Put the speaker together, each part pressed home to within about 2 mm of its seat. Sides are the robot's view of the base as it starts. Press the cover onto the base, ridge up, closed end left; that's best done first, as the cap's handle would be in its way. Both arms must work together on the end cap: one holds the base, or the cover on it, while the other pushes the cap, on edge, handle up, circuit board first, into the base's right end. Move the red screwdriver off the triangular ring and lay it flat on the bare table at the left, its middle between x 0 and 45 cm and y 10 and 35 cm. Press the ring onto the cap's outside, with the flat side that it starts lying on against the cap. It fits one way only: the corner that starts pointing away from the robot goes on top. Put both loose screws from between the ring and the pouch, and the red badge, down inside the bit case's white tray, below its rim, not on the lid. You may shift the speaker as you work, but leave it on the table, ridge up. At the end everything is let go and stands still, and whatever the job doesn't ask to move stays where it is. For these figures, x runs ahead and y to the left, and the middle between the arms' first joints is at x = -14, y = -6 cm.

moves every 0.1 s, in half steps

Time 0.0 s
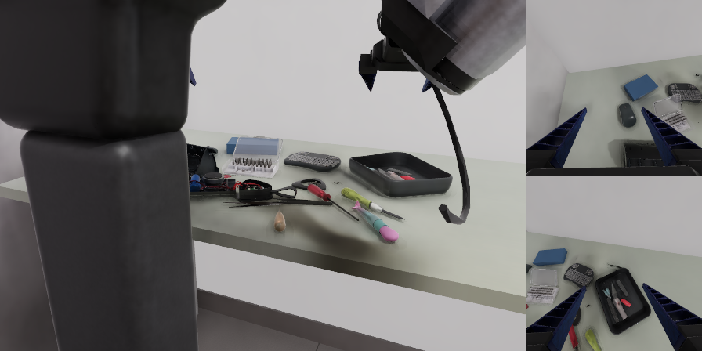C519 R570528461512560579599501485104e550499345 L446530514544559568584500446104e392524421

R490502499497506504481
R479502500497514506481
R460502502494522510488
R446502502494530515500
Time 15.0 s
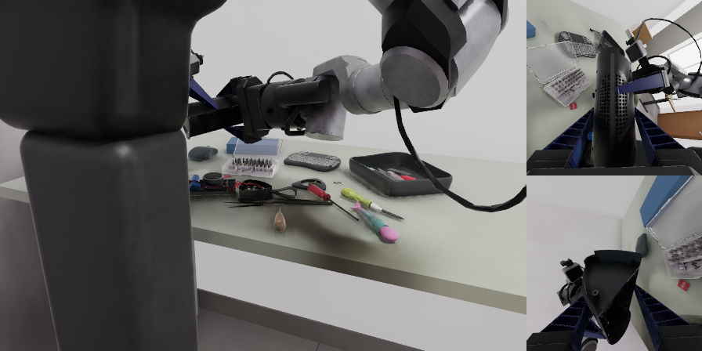C519 R478542471437516576521598496070e549505363 L476543461588544480521428434073e379520424

hold
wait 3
R499500498500500500526
R499500498500500500526
R499500498500498500522
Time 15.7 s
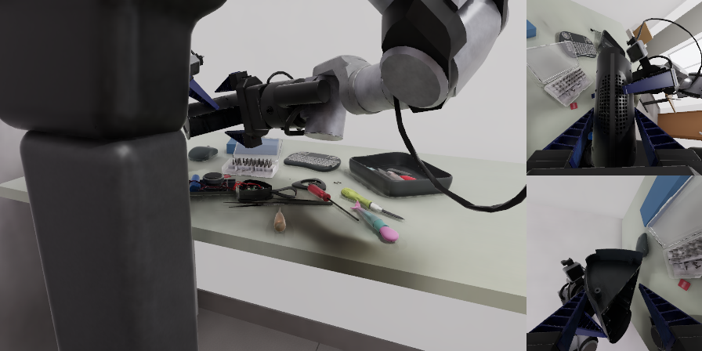C519 R477542471436516575521598496092e549505363 L476544461588544481521428434073e379520424

R500500500500500500506
hold
hold
hold
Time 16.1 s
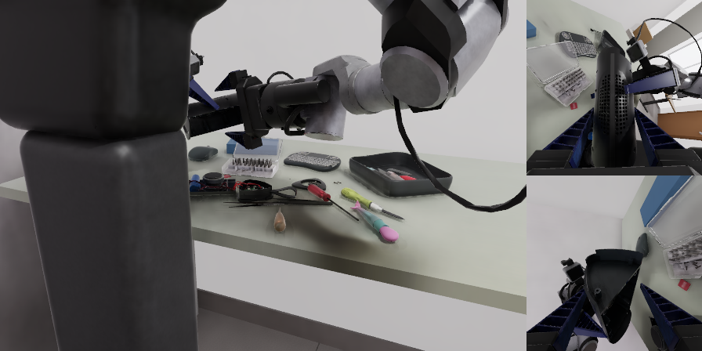C519 R477542471436516576521598496095e549504362 L476544461588544481521428434073e379520424

R515498482
R529494466
R544492455502500499500
R545488450503498498500
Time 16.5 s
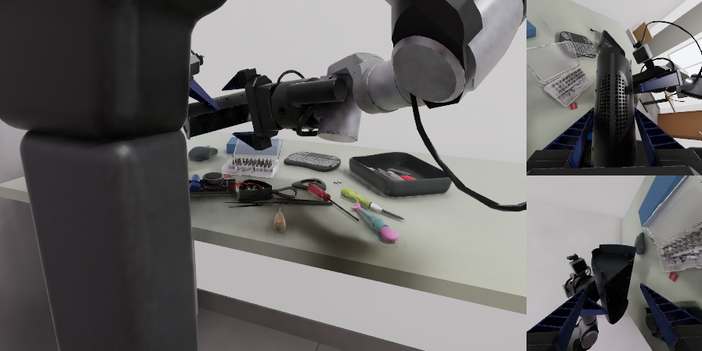C519 R483540464436516575521598498095e551502356 L476544461588544480521428434073e379520424

R544492455
R537498464510492492460 L497504495505502502490
R533502468517486486460 L493508488512504505490e482494501
R535512476520484482460 L486516478520508512490e475492496
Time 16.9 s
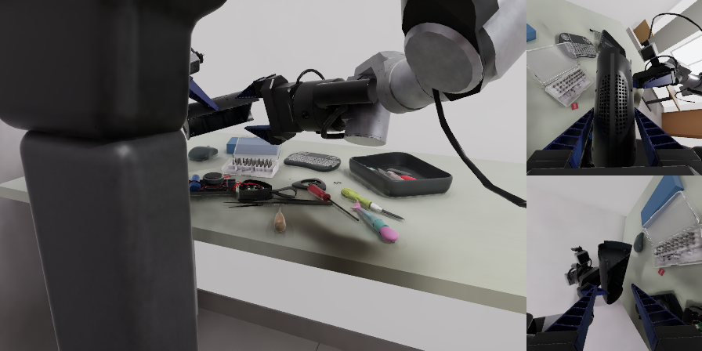C519 R490540456431514571528596509058e551499350 L475544460586547482522433429073e377520423

R529516482521482479465 L480522472528512517490
R527516487522482478477e510496517 L481522469529514516490
R525512488525482479490 L480522468529514516490
R525514484523482480500 L480522468530514518490
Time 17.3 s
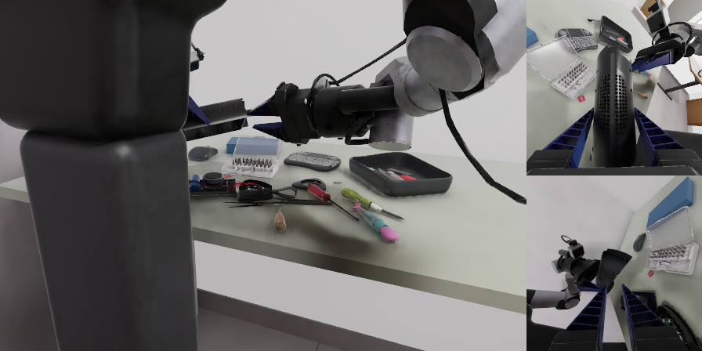C519 R494543452423513563539587529029e553498353 L472548455579560486522452415073e373518421

R524514486523482480500 L480522468532514517490
R524512486523480480500 L480522468531514515490
R525512488523480480500 L480522468528514514490
R525514488522482478500 L480520468529514516490
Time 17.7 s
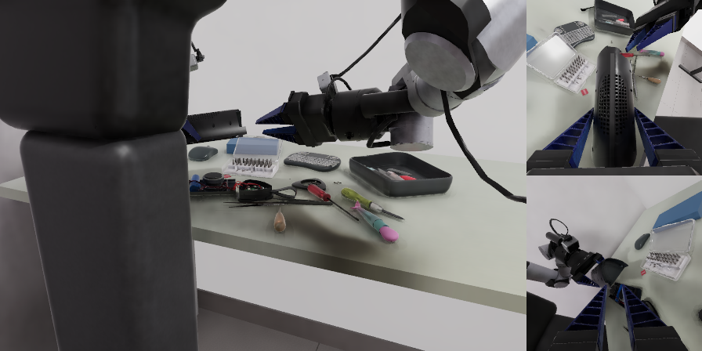C519 R498545448417514554544576548029e553499356 L468552450572569493518473405073e370517417

R524516486522482478500 L480520468529512516490
R524518485525480479500 L481522465528512514490
R526522485525480479500 L482524467526512513490
R524526486523482480500 L486534476517508502490
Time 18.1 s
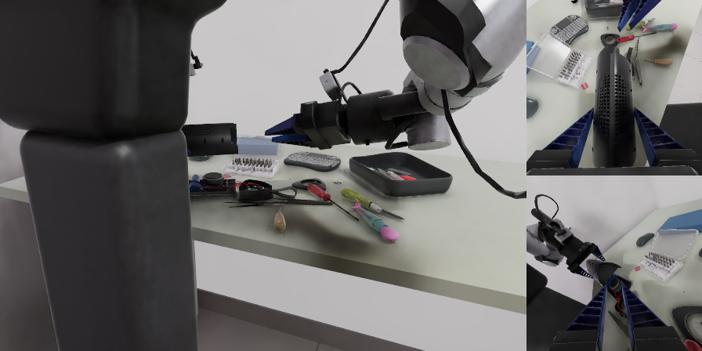C519 R503549444412519543546556569029e555498360 L465557444565576505511497401073e366515410

R525528488523482480500 L490542485510506492490
R523528487523480480500e510492526 L484546491503502494490
R523528487523480480500e513488527 L489536492500500496490
R525530484522482478500 L493522495
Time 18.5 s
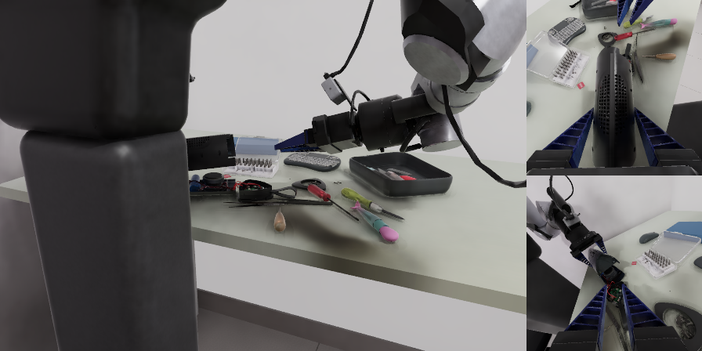C519 R508555441409525534541536584029e556498365 L464564443569572506509500400073e361512405

R524530482522482478500 L494510497
R524528482522480478500 L496504497
R522526486520482482500 L496504497
R514518492512490489500 L497504499
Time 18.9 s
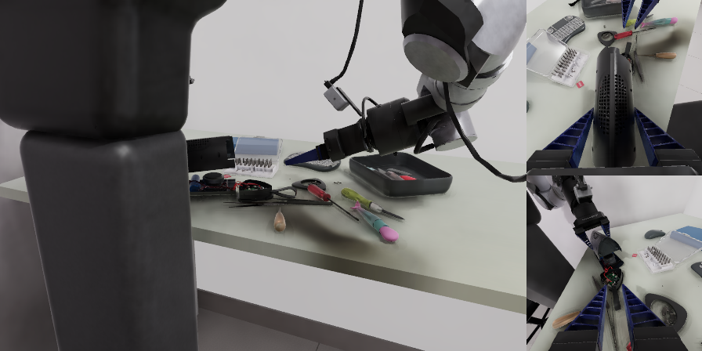C519 R512561437409533527534517593029e557497368 L463564443569572506509499400073e361512405

R510514494510492490500e511486512 L497504499
R510514494512490489500e514482513 L497502499
R511514491509490491500
R509512495508492493500
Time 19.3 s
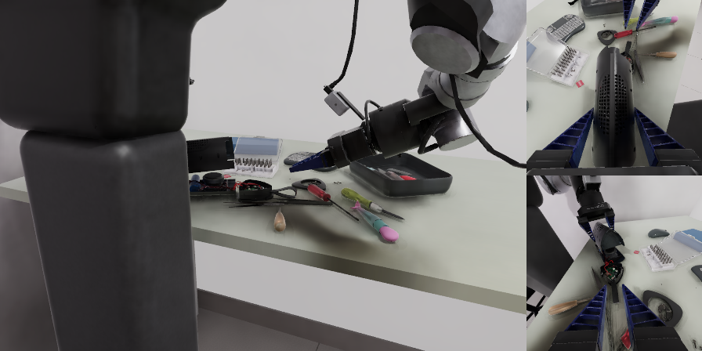C519 R513563436410536524529509595029e558495369 L463564443568573506509499400073e361512405

R509510495508494493500
R507508496506494494500
R507510496506494494500e508488507
R508510498508494493500e511486508
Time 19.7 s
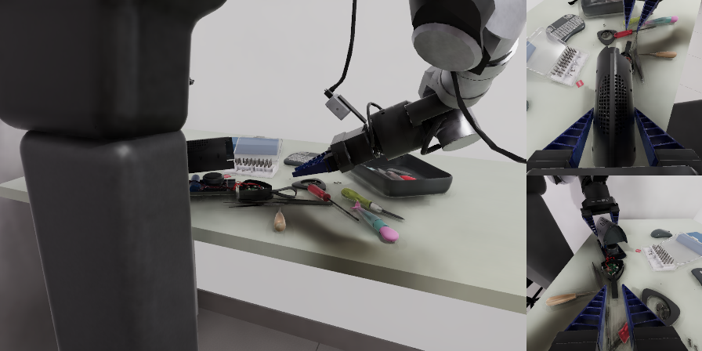C519 R515565435410539521524502597029e559494370 L463564443568573506509499400073e361511405

R507508496503496494500
R504502500
hold
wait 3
L500508500
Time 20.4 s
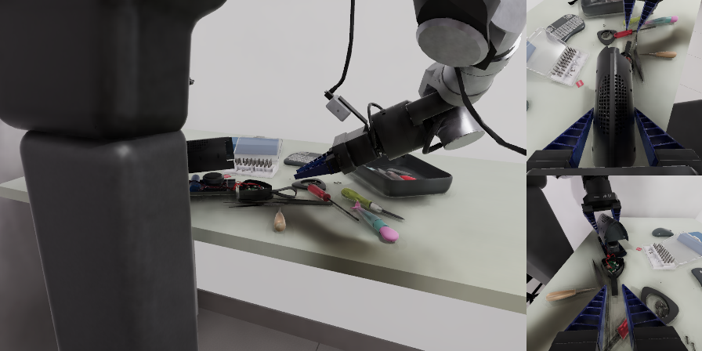C519 R515566434411540521523500597029e559493371 L463565443568573506509500400073e361511405

L497516499501498502490
L497522499
L502522499
L503522501
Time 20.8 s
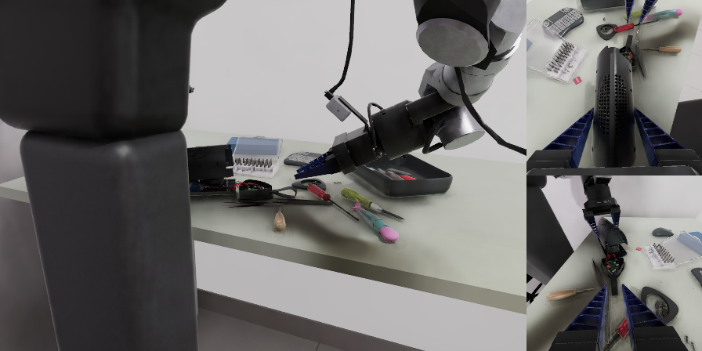C519 R516566434411540521523500597029e559493371 L463569443567574507510500400073e361512404

L504520500499500503490
L504512500
L506508503499500503490
L506510503499498507490
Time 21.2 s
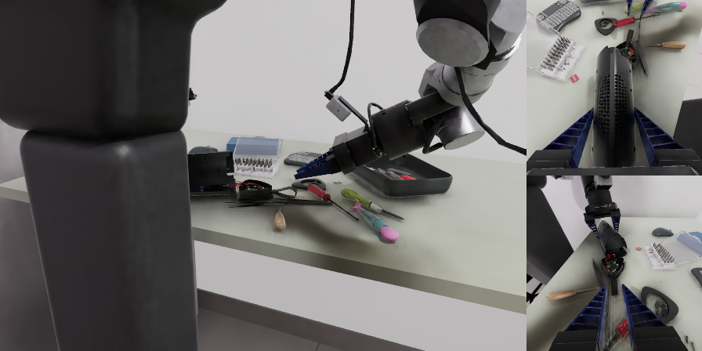C519 R516566434411540521523500597029e559493371 L463572443565576506509500400073e363513404

L508506502
L506506499499500503490
L503512501498500505490
L503510501
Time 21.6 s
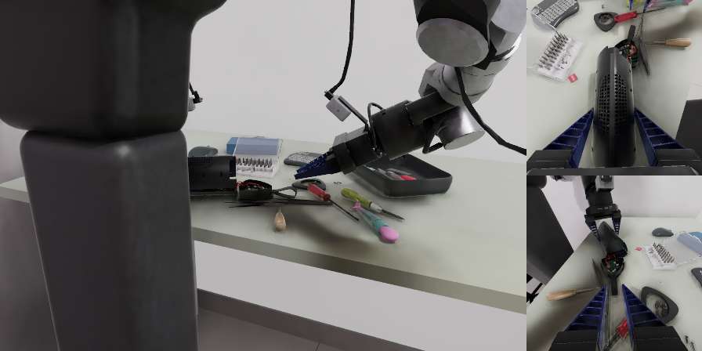C519 R516566434411540521523500597029e559493371 L464573443563577506510500400073e366515405

L503508501500500504490
L499512498
L500508500
L500506500
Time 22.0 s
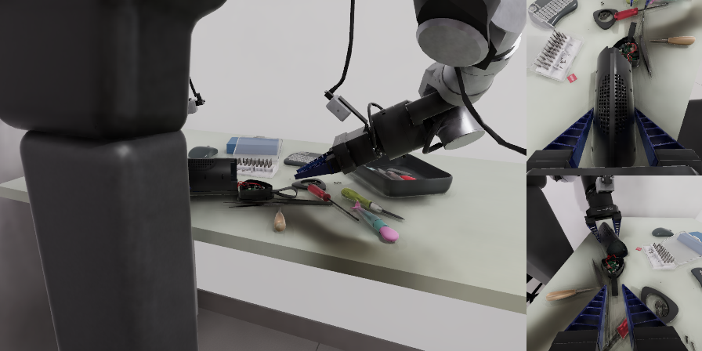C519 R516566434411540521523500597029e559493371 L464574443562578506510501400073e367515405

L499504498
L499504498
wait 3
R497508499 L500502500
R494516501
R489528504501498502500
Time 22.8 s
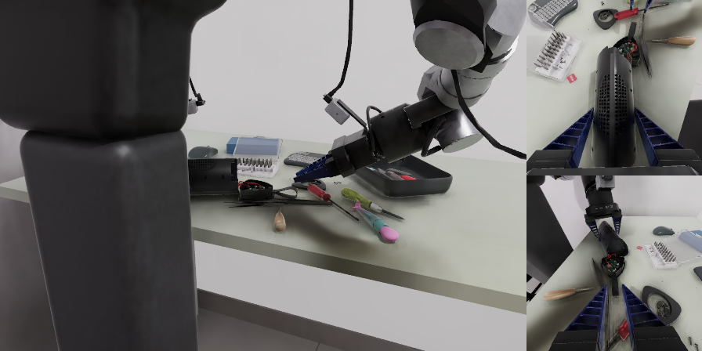C519 R515568435411540521523500597029e558494372 L464574443562578506510500400073e367515405

R487532505
R490524503
R489518501
R486518503500498500500e496502518
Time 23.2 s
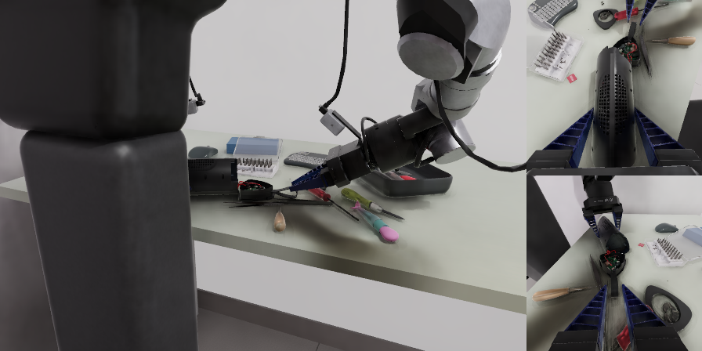C519 R513572435411540520522500598029e556497374 L464574443562578506510500400073e367515405

R486516503e497500520
R490512503
R489510501
R489508504
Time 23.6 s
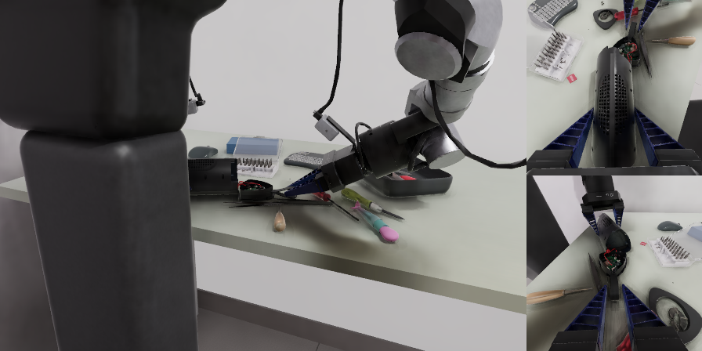C519 R511575436411540519521500598029e555498377 L464574443562578506510500400073e367515405

R490508503
R491508500
R491506500
R494504501500500500472
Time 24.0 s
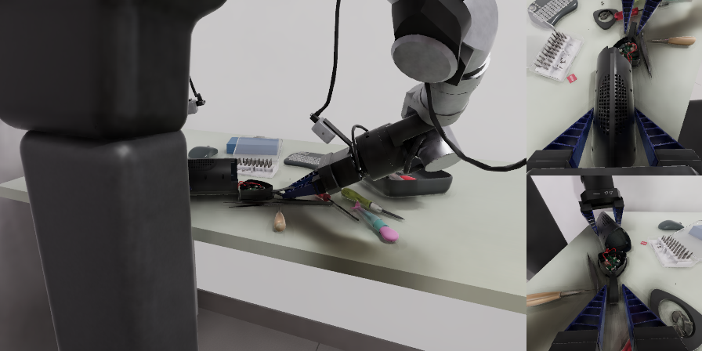C519 R510576436411540520521500598023e555498378 L464574443562578506510500400073e367515405

R495502498500500500472
R495500498501500502484
R496500500501500502488e501498506
R496502500499500503488e501496506
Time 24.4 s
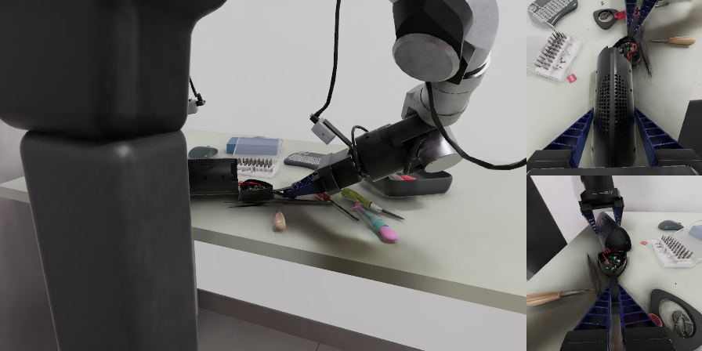C519 R510576436411540520522500598014e555498378 L464574443562578506510500400073e367515405

R496502500498498501488
R496500500
R496500500
hold
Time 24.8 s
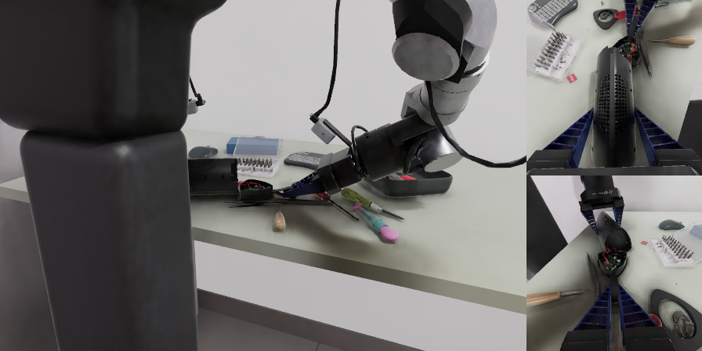C519 R510576436411540519521501598014e555497378 L464574443562578506510501400073e367515405

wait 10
R497492504505494493490
R500484509510488485490
R501476513513482479490
R500474516515480473490
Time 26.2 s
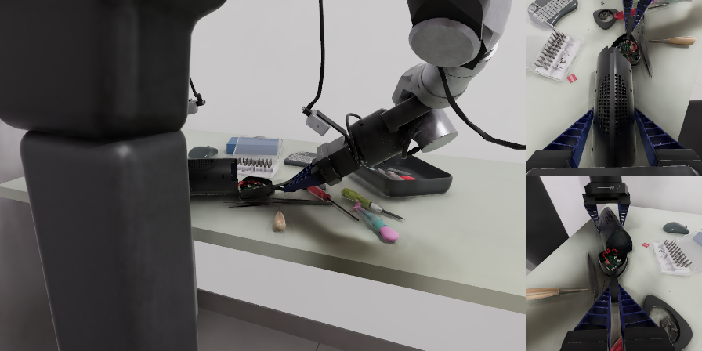C519 R510574438415550514512492599014e559492377 L464574443562578506510501400073e367515405

R501472518516480471490
R500474516517478472490
R499474514515478473490
R496476514514478472490
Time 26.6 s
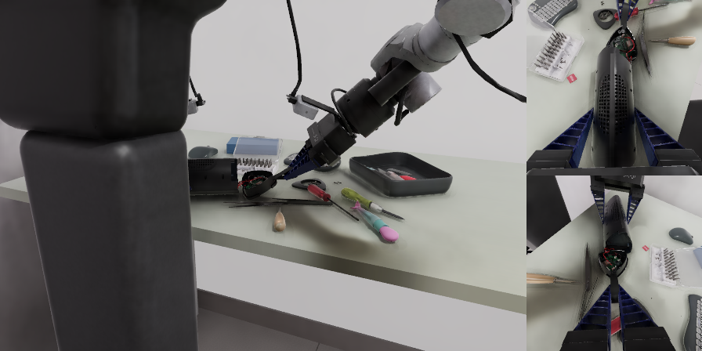C519 R510569442426566509494480598014e564483378 L464574443562578506510501400073e367515405

R495476512514478472490
R494478510515478473490
R492480507515478473490
R490480506515478473490
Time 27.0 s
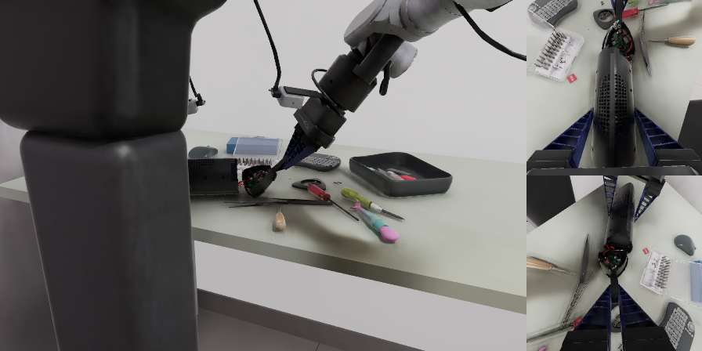C519 R510565444438578507477473594014e566476381 L464574443562578506510501400073e367515405

R491480505514478472490
R491482505514478472490
R489484504512478473490
R488484500512478473490
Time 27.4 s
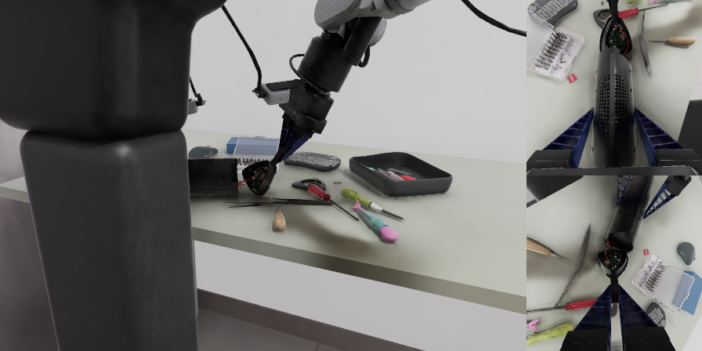C519 R509561447458590509455470584014e567471385 L464574443562578506510501400073e367515405

R485486497512476473490
R483488494512476473490
R483490494512478473490
R482492492512478473490
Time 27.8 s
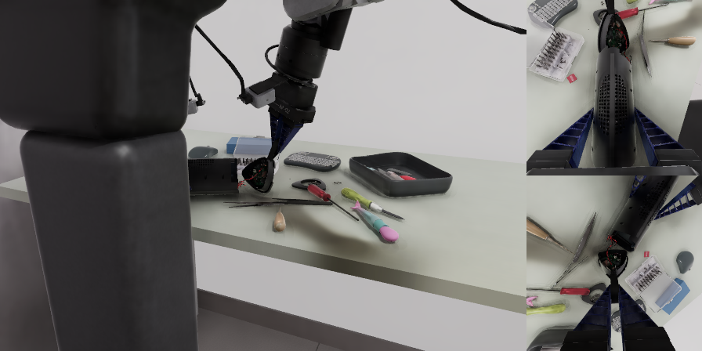C519 R506559448476596515437473573014e566470391 L464574443562578506510501400073e367515405

R482494492511478474490
R484494488510478472490
R486498487511478471490
R485502485511476471490
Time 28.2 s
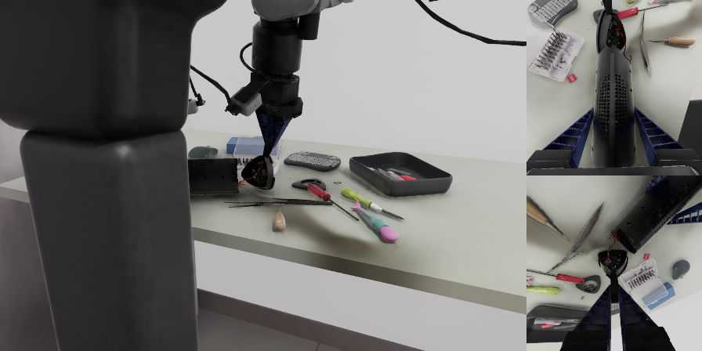C519 R503557449493597524422480560013e562472398 L464574443562578506510501400073e367515405

R486506483509476470490e469500556
R489506483508480473490e467492560
R497506486504486482490
R498508485504486482490
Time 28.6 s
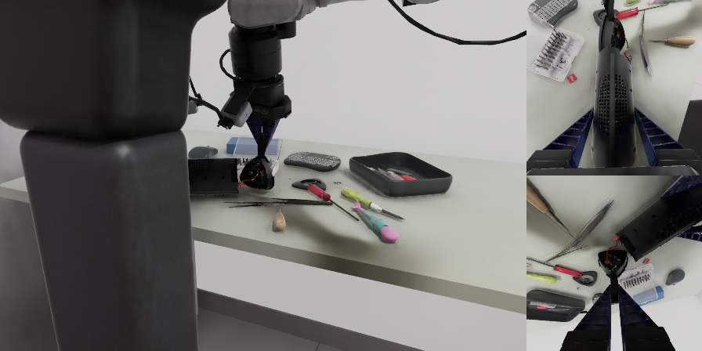C519 R500556448505595532413488549013e556473408 L464574443562578506510501400073e367515405

R498506488507484476490e464494550
R494508485504486479490e460484556
R503508489502488483490
R508512489500490484490
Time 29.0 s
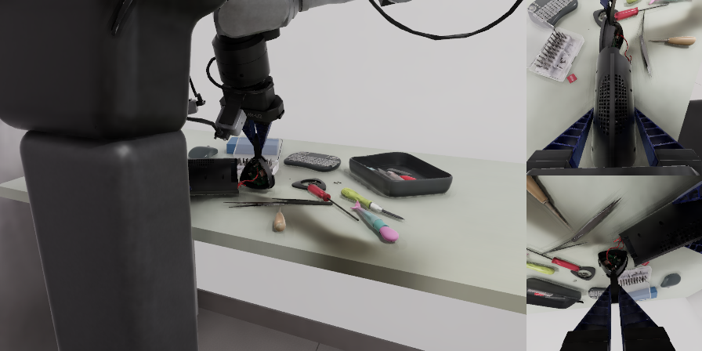C519 R498557447512592537409495541013e550472416 L464574443562578506510501400073e367515405

R509510491499494489490e475474532
R513506495498498492490e488482516
R515506494497500495490
R514506492
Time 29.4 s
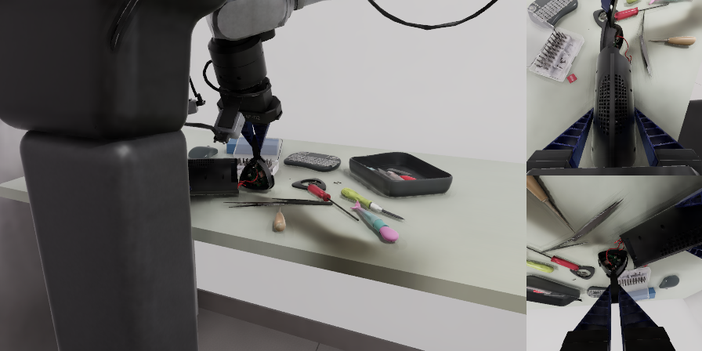C519 R498557447514591539408497539013e547469419 L464574443562578506510501400073e367515405

R514506492
R514506492
R510504494
R506502499
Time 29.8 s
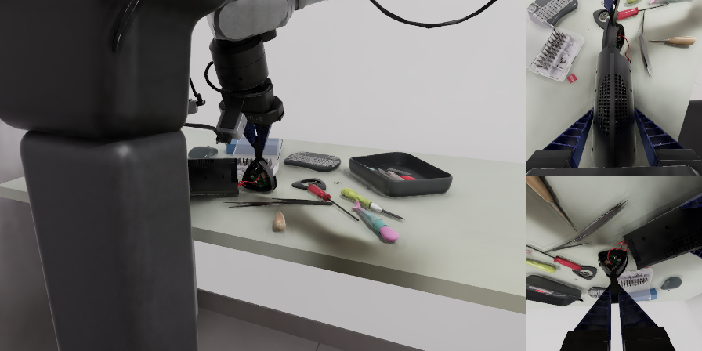C519 R499557446515591538408499539013e547469419 L464574443562578506510501400073e367515405

R503502498
R503502498
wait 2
R502502499499500498523
R502502499500500500523
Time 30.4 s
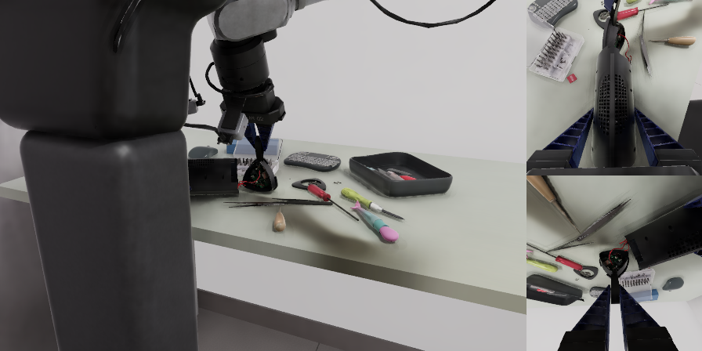C519 R500558446516592537408500539024e547469420 L464574443562578506510501400073e367515405

R498500501500500500518
R497498502
R496498500
hold
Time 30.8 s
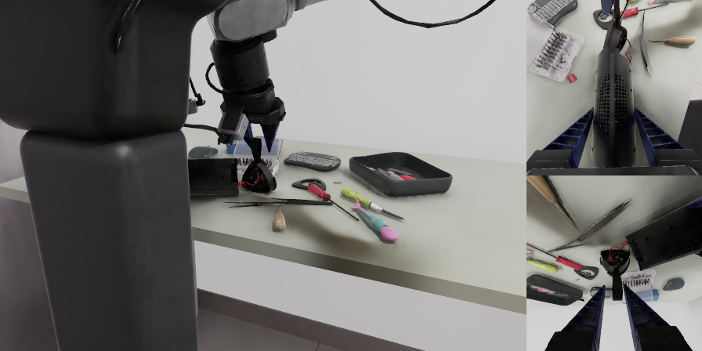C519 R500558446516592537408500539035e547469419 L464574443562578506510501400073e367515405

hold
R498500501493500504540
R498502501486500508540
R505500509476502511534
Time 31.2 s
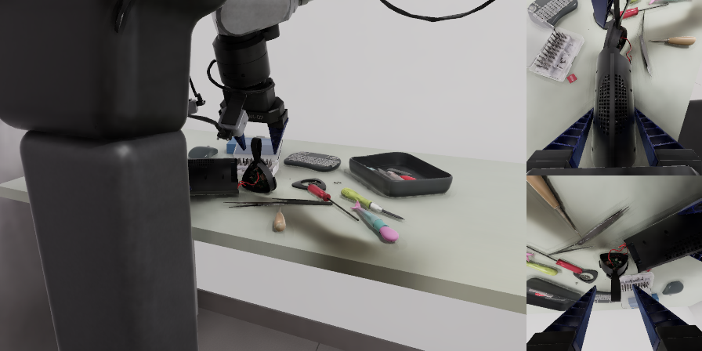C519 R499559445512595529408500539071e549466419 L464574443562578506510501400073e367515405

R506502506468500513516e516440496
R506498515469502515506e511444496
R508498514468502513500
R507500512467504514500
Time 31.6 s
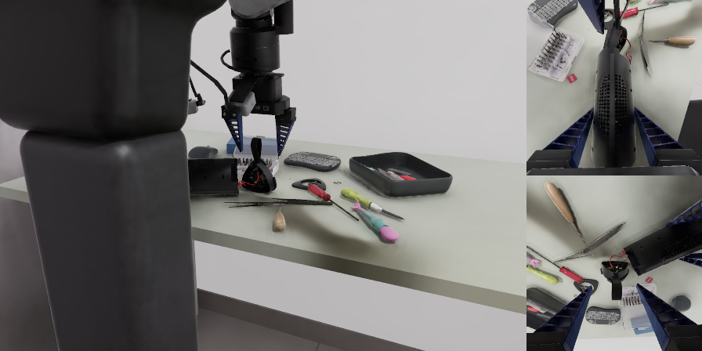C519 R499559445501600503407500538082e551457418 L464574443562578506510501400073e367515405

R507500512468504513500
R507500512468504513500
R504502511468502516500
R506508515467504514500
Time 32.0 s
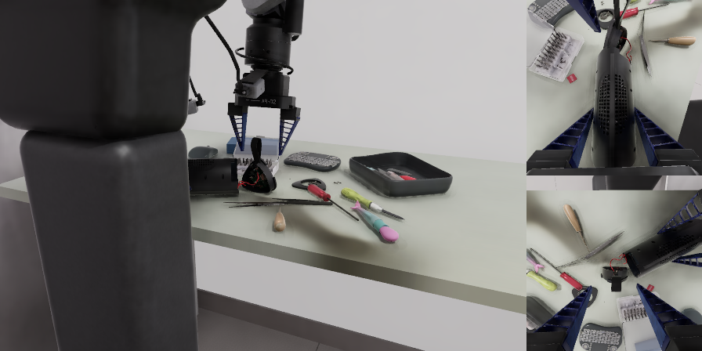C519 R499559446491597478407500538082e549458419 L464574443562578506510501400073e367515405

R508514514464504513500
R508520518470504512500
R510524522480504509500
R510522517483504507500
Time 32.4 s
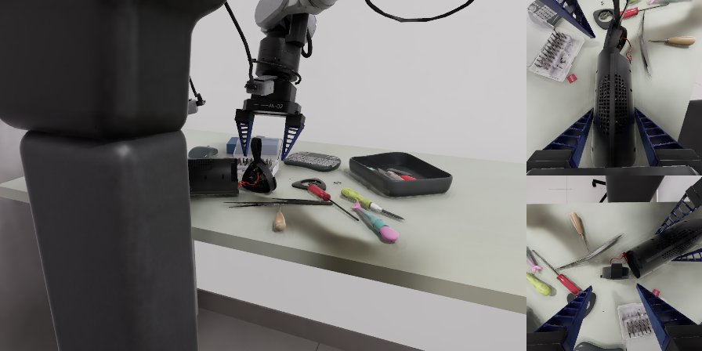C519 R500563448483590460408500538082e542466424 L464574443562578506510501400073e367515405

R505518513485504506500
R505512509490504503500e469504519
R504510507492502502500e473496517
R510510510494500501500
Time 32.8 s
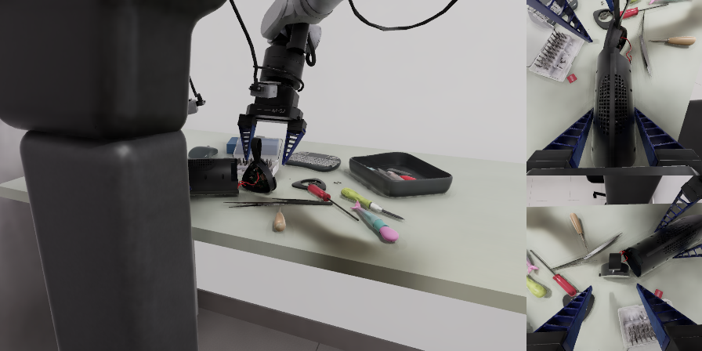C519 R501566450480586454408499539082e536468427 L464574443562578506510501400073e367515405

R507510508494502501500
R506510506492502502500
R502510508493500504500
R501508506e478504510
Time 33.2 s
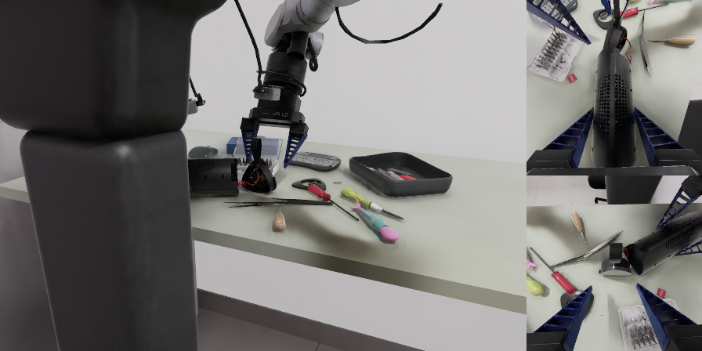C519 R502567451479584450408500538082e531472429 L464574443562578506510501400073e367515405

Re491494505
R505500502
hold
hold
R500504496502502499500
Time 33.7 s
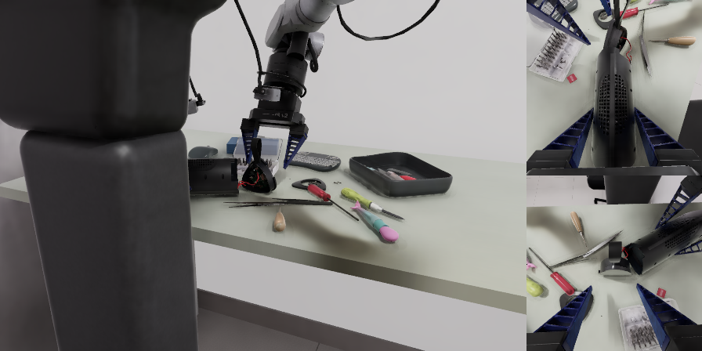C519 R502568452478584450408499539082e530471430 L464574443562578506510501400073e367515405

R496508493
R494514485504502500500
R492518482506504499500
R494516481504502500500
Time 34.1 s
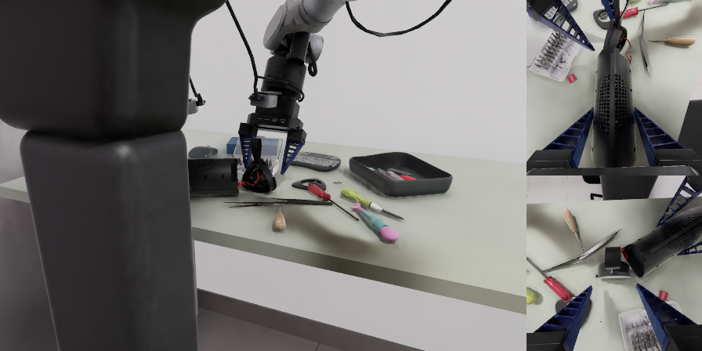C519 R500571450477586454409498542082e534470428 L464574443562578506510501400073e367515405

R494514485
R496512489502502499500
R499512489
R500510491
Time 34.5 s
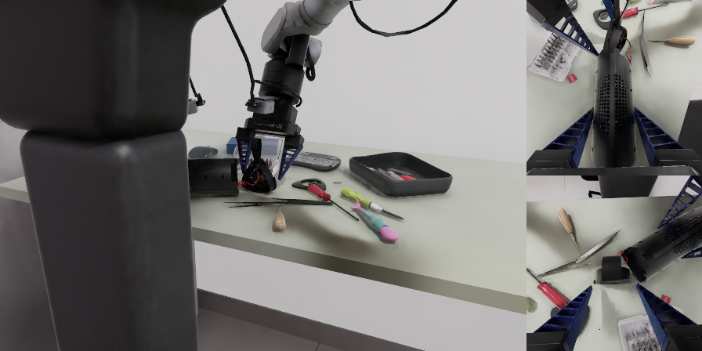C519 R499573448477586455409498542082e536470427 L464574443562578506510501400073e367515405

R500512491
R499510494
R499508494
R497506495
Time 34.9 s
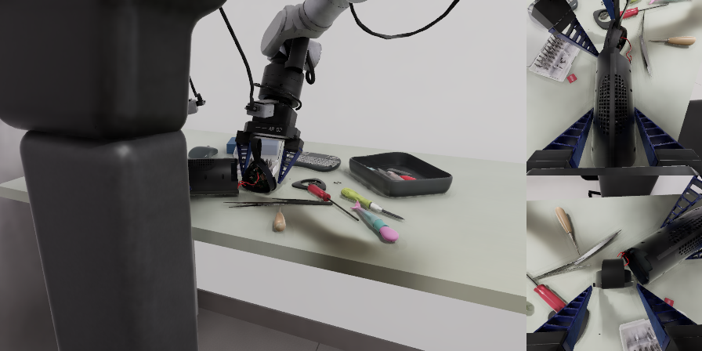C519 R499574447477586455410498543082e536471427 L464574443562578506510501400073e367515405

R500506496500500500460
R500504496500500500460
R501502497500500500460
R501502497500500500460
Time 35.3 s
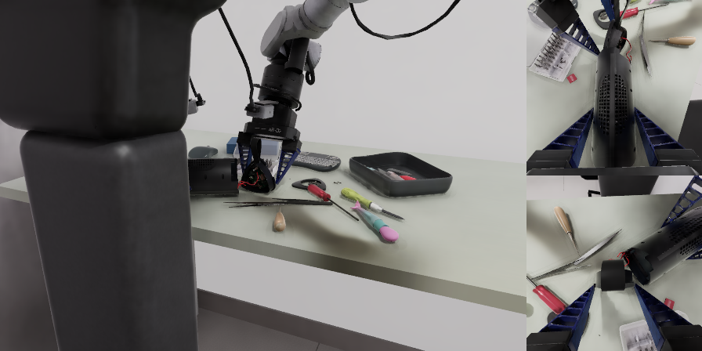C519 R499575447477587456410498543073e536471427 L464574443562578506510501400073e367515405

R501502497498498501460
hold
hold
hold
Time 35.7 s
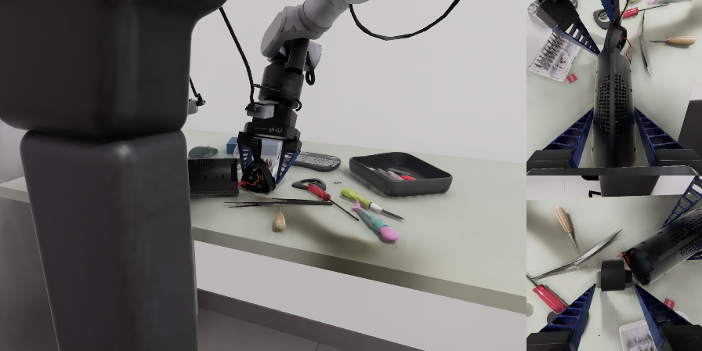C519 R499575447477586455409498542073e536471427 L464574443562578506510501400073e367515405

hold
R501500497500508500490
R501498497500514500490
R498498497499524503490
R498496497497532504490
